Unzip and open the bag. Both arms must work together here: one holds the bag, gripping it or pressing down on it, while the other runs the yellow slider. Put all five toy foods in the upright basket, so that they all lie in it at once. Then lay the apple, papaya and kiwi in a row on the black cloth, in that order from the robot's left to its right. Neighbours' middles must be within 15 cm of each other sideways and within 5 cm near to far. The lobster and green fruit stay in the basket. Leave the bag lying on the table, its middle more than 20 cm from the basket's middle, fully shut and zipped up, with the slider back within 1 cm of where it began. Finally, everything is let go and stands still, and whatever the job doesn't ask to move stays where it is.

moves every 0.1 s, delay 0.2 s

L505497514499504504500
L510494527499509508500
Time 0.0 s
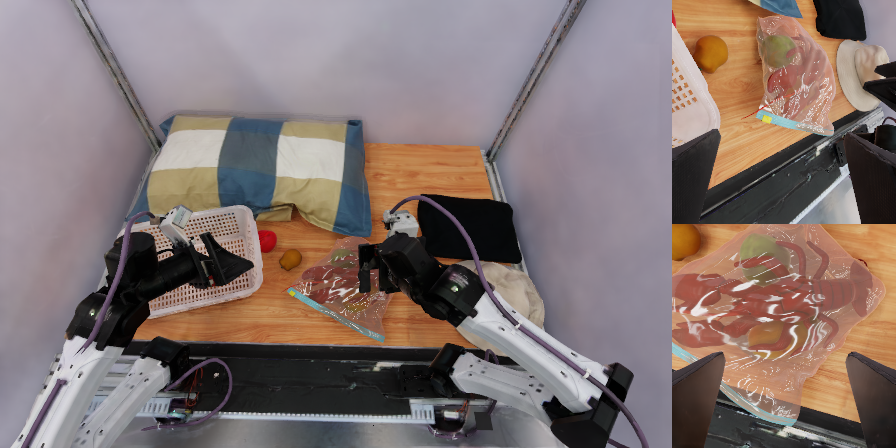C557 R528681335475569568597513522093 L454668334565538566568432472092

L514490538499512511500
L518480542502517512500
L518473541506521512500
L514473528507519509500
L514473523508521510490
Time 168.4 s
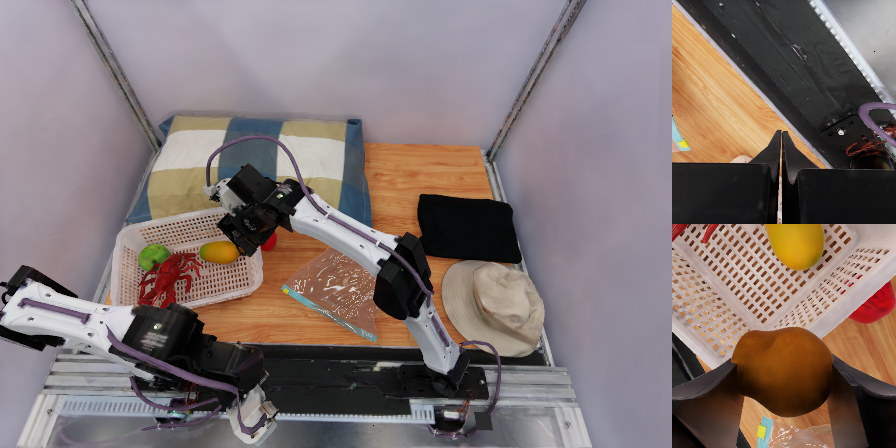C557 R451688354443580518546512588056 L466682280538592490432520429000

R471496497507498503490
R474506497506497501490
R476513501505497500490
R474519503505496500490
R481516504505497499490
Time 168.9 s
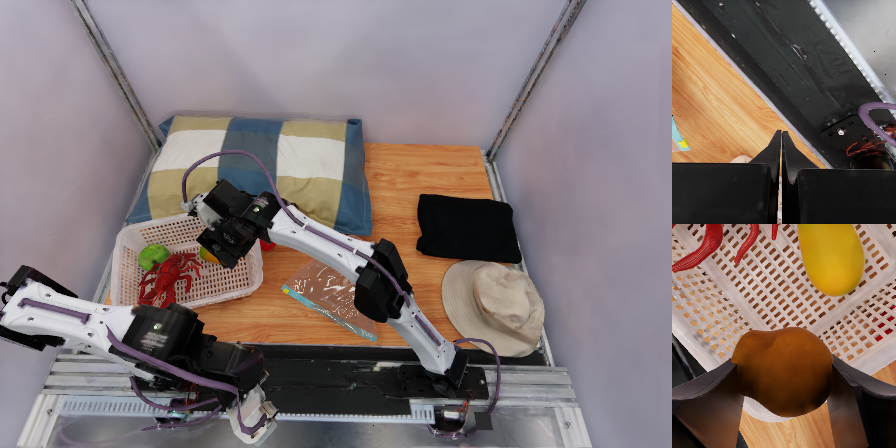C557 R439693349442580515540512591056 L466682280538592490432520429000

R487521504504496499490
R489522506503496501490
R488525510502495502490
R489520511503495503490
R490525512502496503490
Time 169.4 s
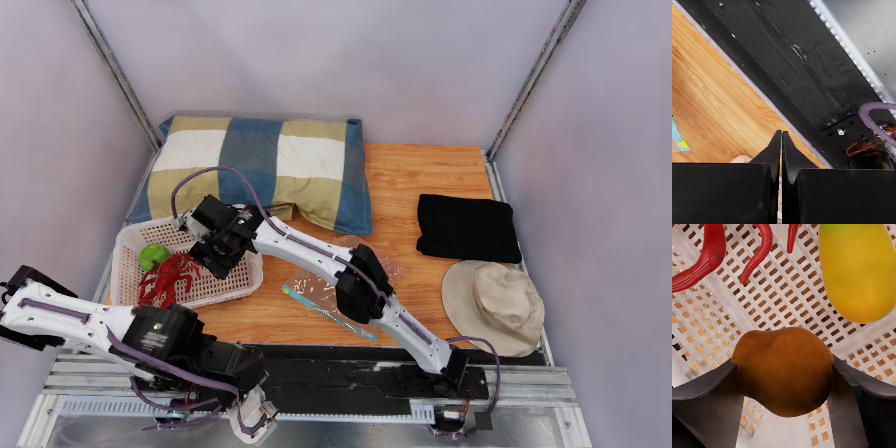C557 R433705347444582511537513592056 L466682280538592490432520429000

R490523513502498504490
R487520513501499507490
R486522511499499508490
R487523509498500507490
R491515510499501506490
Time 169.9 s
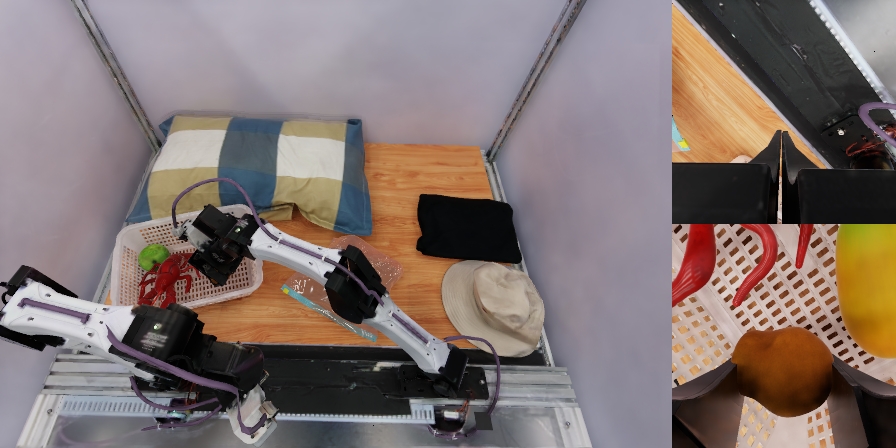C557 R429715346442581506532517593056 L466682280538592490432520429000

R491509511499502507490
R492504510500502507490
R491503510500503507490
R493504510500503506490
R494505510500503505490
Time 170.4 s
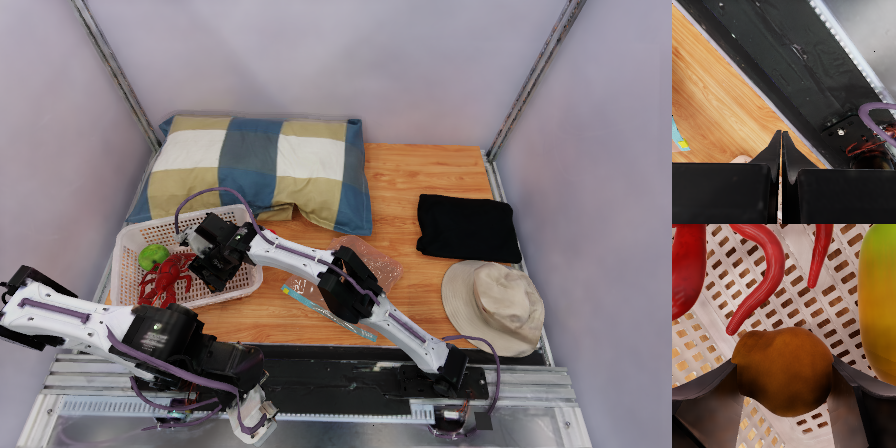C557 R426722345438579501530523592056 L466682280538592490432520429000

R494506509500503505490
R495506509500503504490
R497505509501502503490
R497503509502502503490
R498501509502502502490
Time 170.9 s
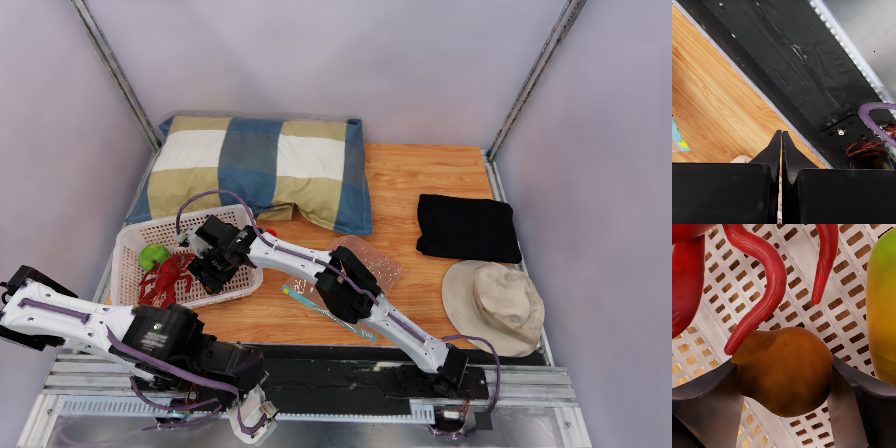C557 R423724345435576500531527591056 L466682280538592490432520429000

R499502510503502502490
R501502510503502501519
R501502511503502501519
R502502511502502501518
R504504513503503500500
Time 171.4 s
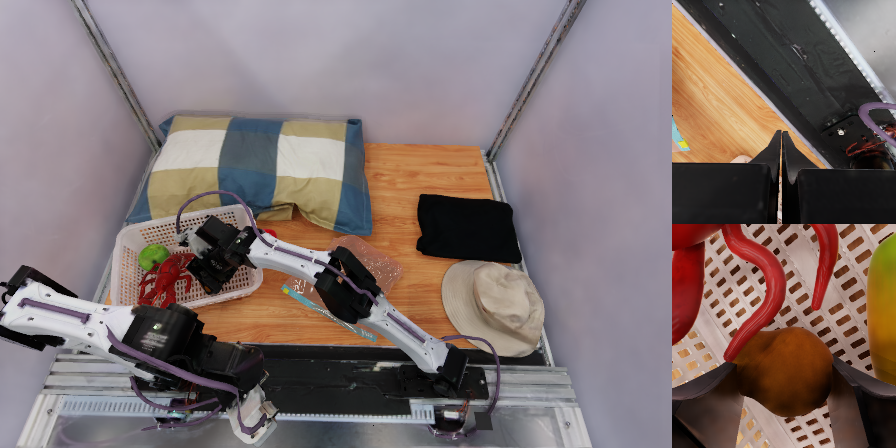C557 R422724344434575499530528591063 L466682280538592490432520429000

R505505511503502499500
R504505509503502499500
R506505506502502498500
R507505505501501497500
R507504504500501497500
